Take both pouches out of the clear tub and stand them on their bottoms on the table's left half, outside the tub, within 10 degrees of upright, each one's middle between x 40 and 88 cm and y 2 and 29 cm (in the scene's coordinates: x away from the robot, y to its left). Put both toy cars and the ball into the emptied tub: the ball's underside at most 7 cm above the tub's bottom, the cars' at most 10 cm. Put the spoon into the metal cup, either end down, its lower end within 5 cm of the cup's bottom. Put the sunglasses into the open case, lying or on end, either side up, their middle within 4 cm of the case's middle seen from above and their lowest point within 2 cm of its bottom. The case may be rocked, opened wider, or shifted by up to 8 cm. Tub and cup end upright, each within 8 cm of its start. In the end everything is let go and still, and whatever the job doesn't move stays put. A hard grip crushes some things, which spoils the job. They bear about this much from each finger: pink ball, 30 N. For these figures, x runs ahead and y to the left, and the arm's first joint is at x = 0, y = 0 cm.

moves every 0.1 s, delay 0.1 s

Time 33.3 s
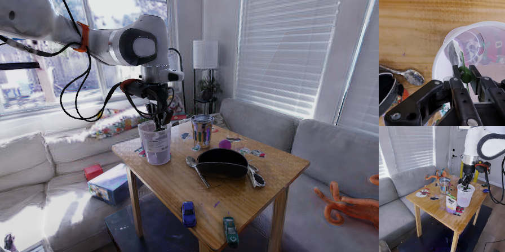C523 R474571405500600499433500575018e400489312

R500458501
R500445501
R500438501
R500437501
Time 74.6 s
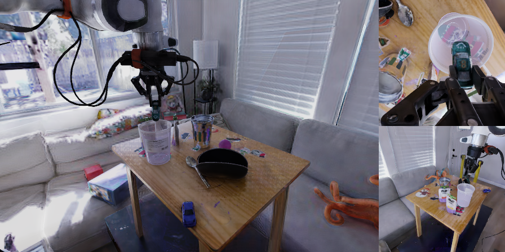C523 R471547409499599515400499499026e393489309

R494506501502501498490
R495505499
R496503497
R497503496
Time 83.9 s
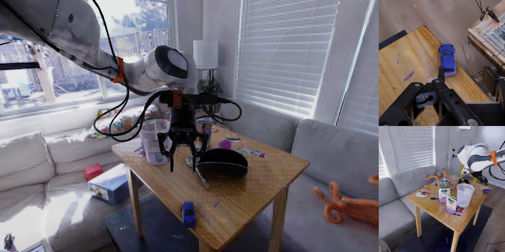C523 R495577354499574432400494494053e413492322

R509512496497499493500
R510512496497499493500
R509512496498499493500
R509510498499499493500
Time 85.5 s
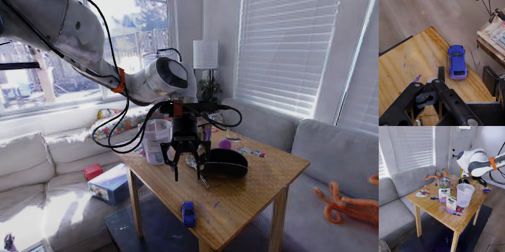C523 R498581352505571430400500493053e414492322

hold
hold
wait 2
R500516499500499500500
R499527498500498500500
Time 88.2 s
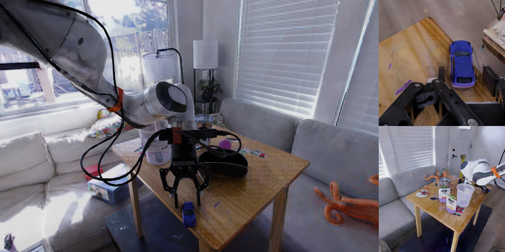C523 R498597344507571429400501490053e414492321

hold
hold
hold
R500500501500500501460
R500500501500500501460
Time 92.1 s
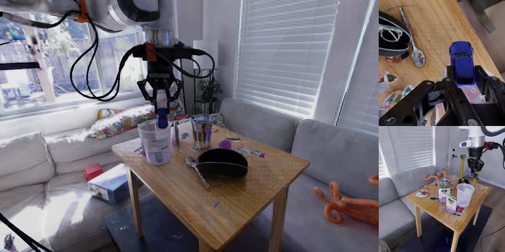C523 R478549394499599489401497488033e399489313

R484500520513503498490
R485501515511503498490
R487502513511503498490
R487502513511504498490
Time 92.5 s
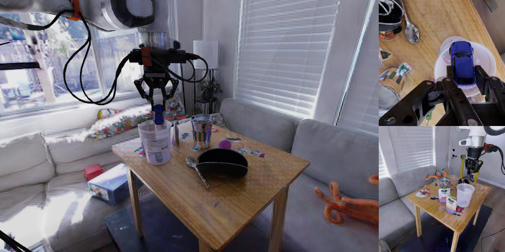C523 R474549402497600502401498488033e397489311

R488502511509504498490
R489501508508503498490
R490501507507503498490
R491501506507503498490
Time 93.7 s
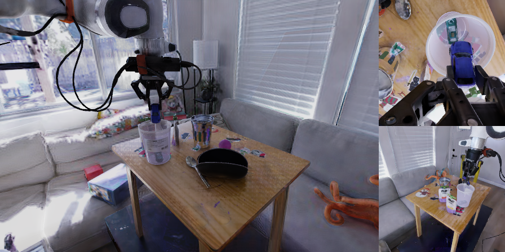C523 R470551410497599515401499488033e394489308

R495498497502503499490
R496499497
R498500498
hold
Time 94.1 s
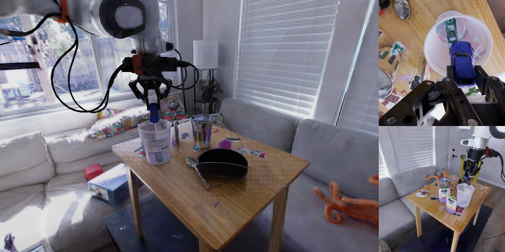C523 R469550409498598517400500490033e392489307

hold
R501501502
R501500502
R501500502
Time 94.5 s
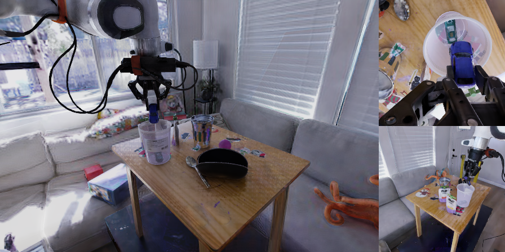C523 R469550409499598518400500491033e392489306

R501500502
R501500502
R501500502
R501500502
R501515504
R501529505
R500542506
R499535503
R498533501
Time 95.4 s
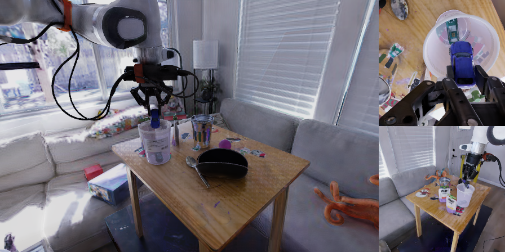C523 R469557411498598518400500491033e393489307

R498528500
R497526500
R497524499
R497521499
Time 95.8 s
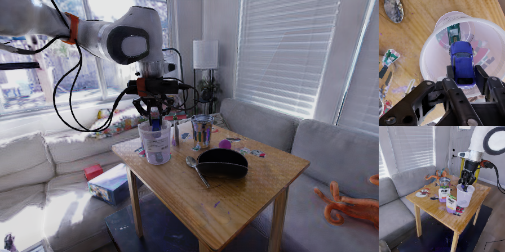C523 R469566411498598517400499492033e394489308

R497518499
R498515499
R498511500
R498510500
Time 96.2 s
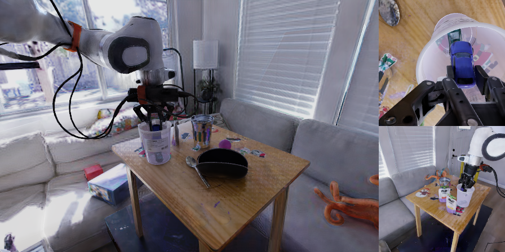C523 R469571411498598517400499492033e394489308

R498510500
R498511500
R498510499
R498507499
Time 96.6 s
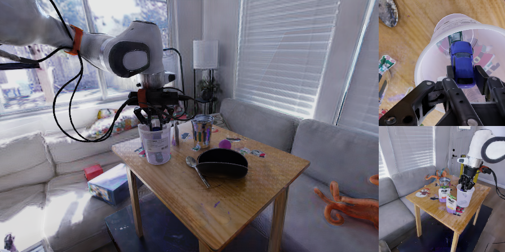C523 R469573412498598517400499492033e395489309

R498504499
R498502499
R498502499
R498502499
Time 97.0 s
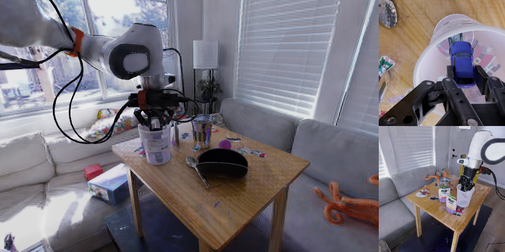C523 R469575412498598517400499492033e395489309

R499501498
R500500498
R501499497
R501499497
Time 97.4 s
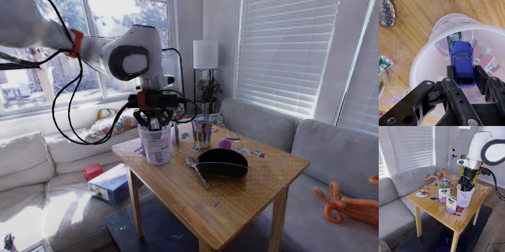C523 R468575412498598517400500491033e395489309

R501499498
R500499498
R499499499
hold
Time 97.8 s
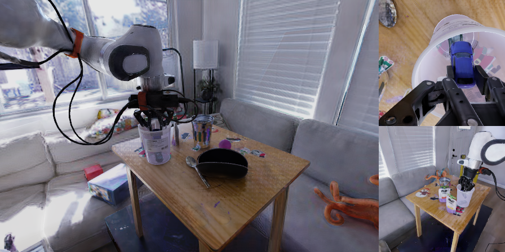C523 R469575412498598517400500491033e395489309

hold
hold
hold
hold
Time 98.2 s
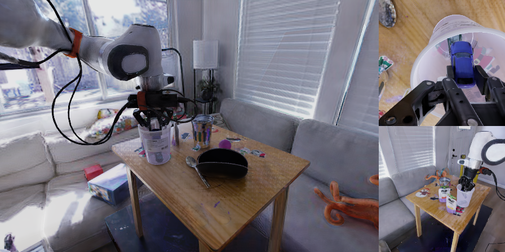C523 R468575411498598517400500491033e394489309

hold
R501500500500500500514
R501500500500500500508
R501500500500500500508
hold
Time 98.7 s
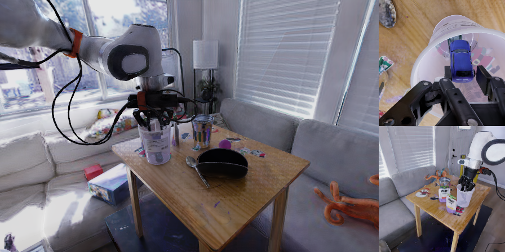C523 R468575411498598517400500491039e394489309

hold
hold
hold
hold
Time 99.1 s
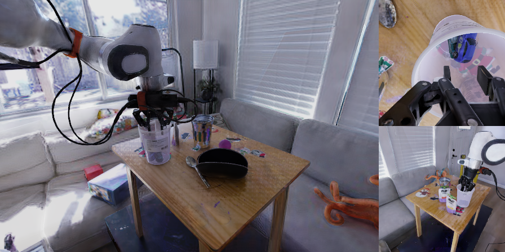C523 R468575411498598517400500491040e394489309

hold
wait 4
R501477500
R501454500
R515443494495494499506
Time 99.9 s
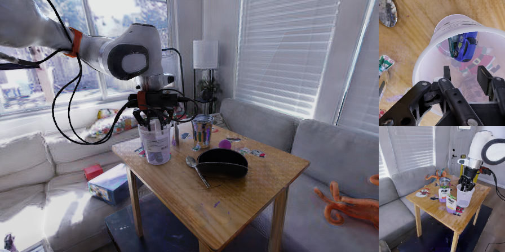C523 R469573412499598518400501491040e394489308

R529441486490489498506
R543458481487486497500
R551477481485485497500
R546493487486487498500
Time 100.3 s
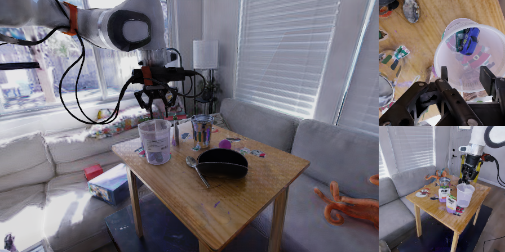C523 R475557408501599513402504481047e395489309

R546507489485486497500
R546513489485486497500
R541513489486487497500
R535522490488490497500
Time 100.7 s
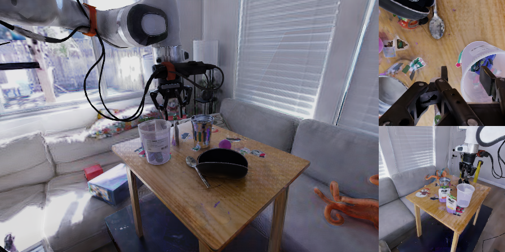C523 R487558404504600502406505466047e403490314

R529530491490492497500
R524535492492493497500
R519529495494495497500
R515528496495497497500
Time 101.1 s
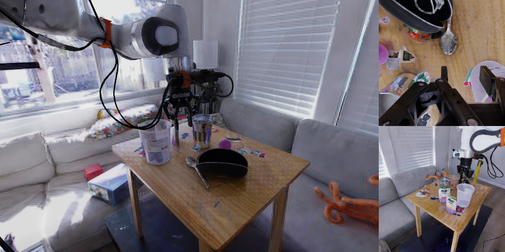C523 R495567402506600495409503458047e408491318

R511525496496498498500
R509523497497498498500
R508521496498499498500
R508518496498499497500
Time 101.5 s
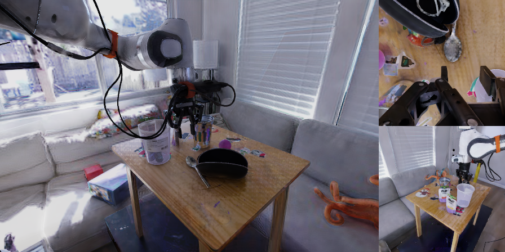C523 R497574401506600493410502456047e410491320

R507515496498499497500
R506513497497499497500
R506512497497499498500
R507512498497499498500
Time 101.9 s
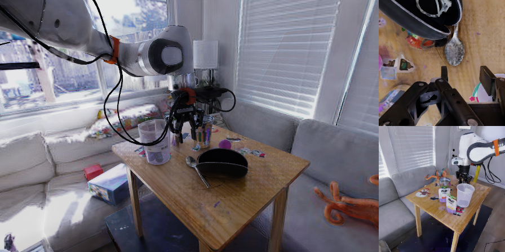C523 R497578401507600493411503455047e410491320

R507512498498499498500
R507510498498499498500
R506507498498500498500
R506504498498500498500
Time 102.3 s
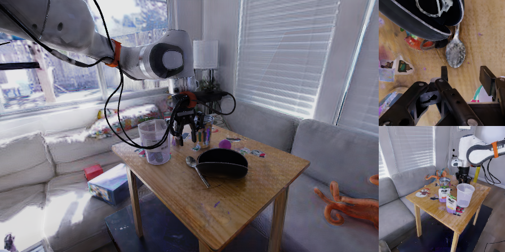C523 R497580401507600493411503455046e411491321

R506503498498500498500
R506503498498500498500
R506503498498500498500
R505503498
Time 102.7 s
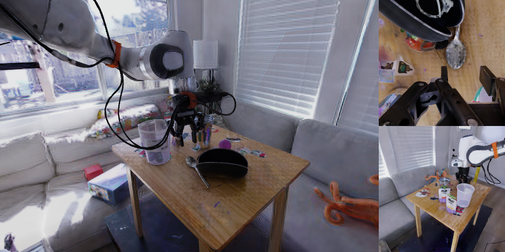C523 R498581401507599492411503455046e411491321

R503502500
hold
hold
R499499502
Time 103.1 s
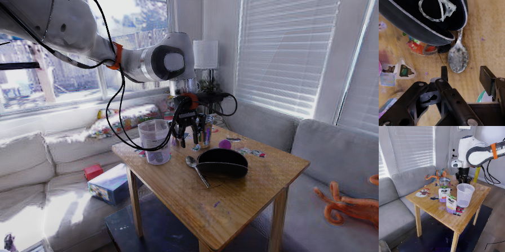C523 R499582400508599491411503454046e412492321

R499499501
hold
hold
hold
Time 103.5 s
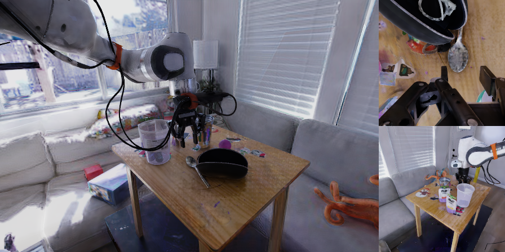C523 R499582400508599491411503454046e412492321

hold
R500513500
R500524500500499500500
R499528500
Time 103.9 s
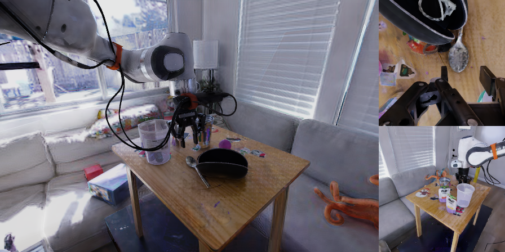C523 R499582400509599491411504455046e412492322

R499531498
R499528497
R500524496
R500520496
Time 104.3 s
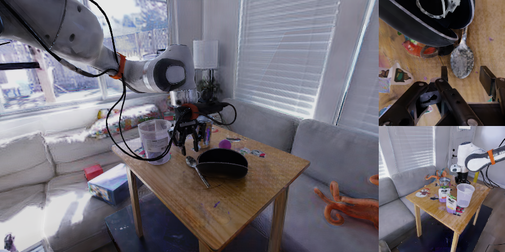C523 R499590401508599491411503454046e414492323

R499516497
R499514497
R499511497
R499510497
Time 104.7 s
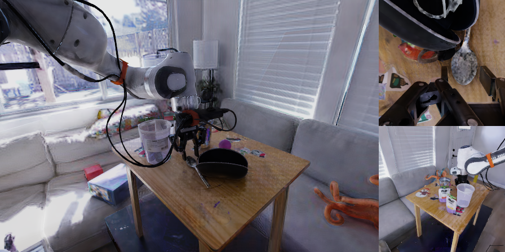C523 R500595400508599491411503454046e415493324

R499511497
R499512497
R499510497
R499507497
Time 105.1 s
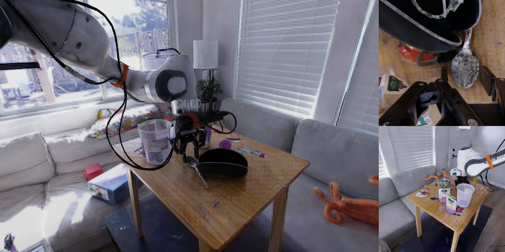C523 R500597400508599491411503454046e415493324

R499505497
R499503498
R499502498
R499501498
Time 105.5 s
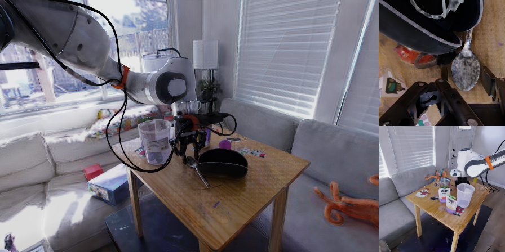C523 R500598400508599491411503454046e416493324

hold
hold
hold
hold
R500499499500500499460
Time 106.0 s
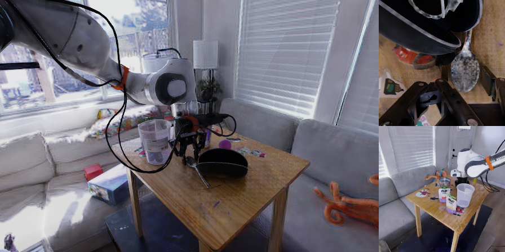C523 R500599400508599491411503454046e416493324

R500499499500500499460
R500499499500500500460
R499499499500500500464
R499499499500500500465
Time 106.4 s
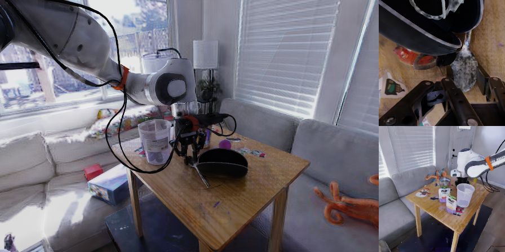C523 R500599400509599491411504454035e415493324

R499499499500500500465
hold
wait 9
R492496499499503503490
R484493498499507505490
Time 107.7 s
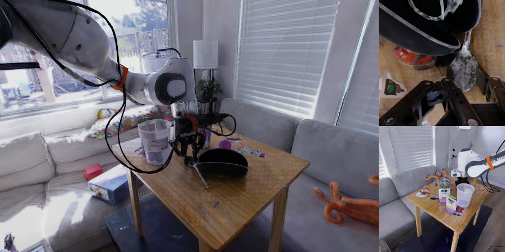C523 R500599399509599491411504454035e415493324

R482482498503510511490
R484472500507511517490
R489463501511510520490
R494459502514508522490
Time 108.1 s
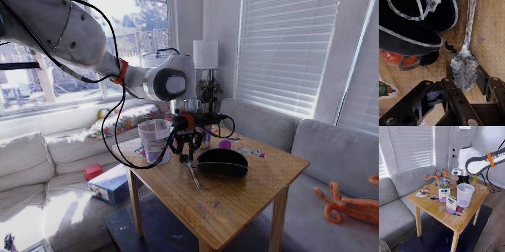C523 R495595398499600493407497463035e414492322

R497449503515504518490
R499439505515501514490
R500430511514498510490
R500424517514497508490
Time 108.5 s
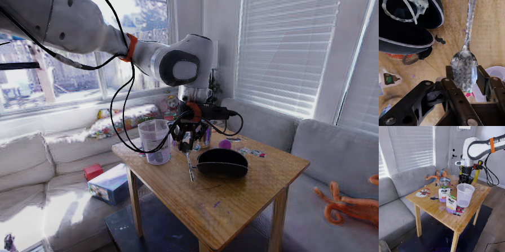C523 R495581398484599507406487470035e413492320

R501423522513496506490
R503424525513495505490
R506426528514494505490
R508428531516494505490
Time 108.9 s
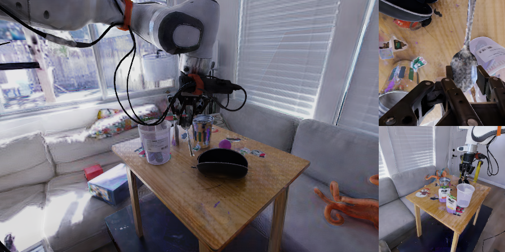C523 R495559402482596519406488468035e412491318

R512436539519494506490
R516443546522493507490
R519460551524493508490
R521473553524492508490
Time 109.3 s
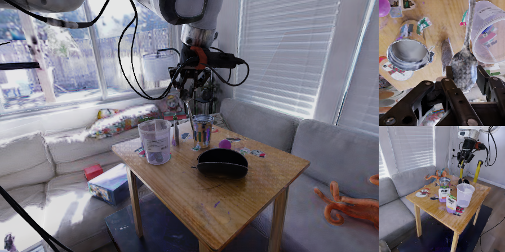C523 R496538412479591536407492464035e414492319

R518486541518493506490
R519492543519494506490
R519493548522494505490
R516494539518495504490
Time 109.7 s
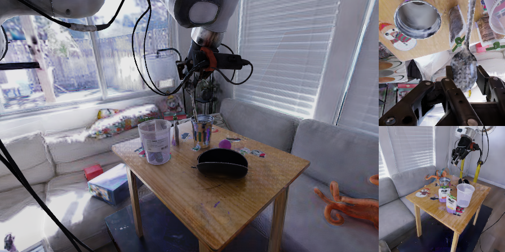C523 R500534423471581552409493460035e421494322

R517496538518496504490
R516496538518496504490
R516495538519496503490
R513496530514496502490
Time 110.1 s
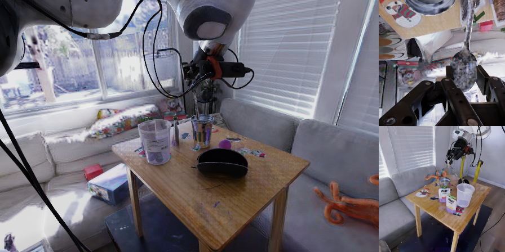C523 R502534433467570563409495458035e425496324

R512497527513497502490
R511496526512497501490
R511496525512497501490
R510497523510497501490
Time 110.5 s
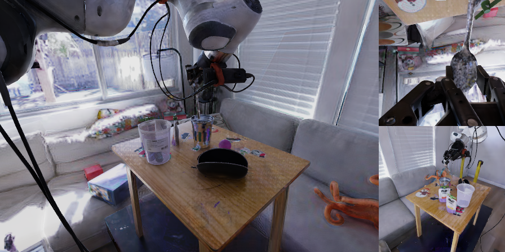C523 R504534438464562570410496457035e428498326

R510497521510497501490
R510497521509497501490
R510497520509498501490
R510497520509498500490
